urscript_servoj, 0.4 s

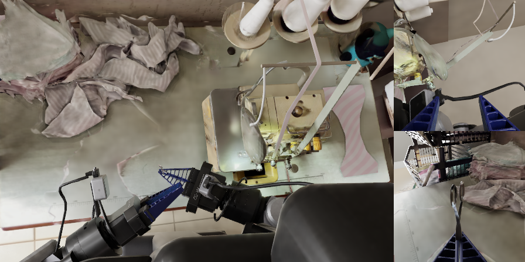R joints 0 -36 57 -112 73 -7 -7, 204 97 126, 39 91 -17, 92 -40 -3, 4. L joints 29 65 -41 -125 12 -50 7, 162 86 285, 58 -79 21, -22 9 97, 46. Camera 142 196 1012, 18 -20 -96, -3 -98 20
servoj([-0.0024, -0.6302, 0.9937, -1.9584, 1.2746, -0.1141, -0.1258]) # right
rq_move(246) # right
servoj([0.5088, 1.1428, -0.7163, -2.1778, 0.2164, -0.8673, 0.1246]) # left
rq_move(142) # left

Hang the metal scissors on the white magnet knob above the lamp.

rq_move(255) # right
servoj([0.4322, 1.2094, -0.6213, -2.1655, -0.0084, -0.8798, 0.5325]) # left
rq_move(139) # left
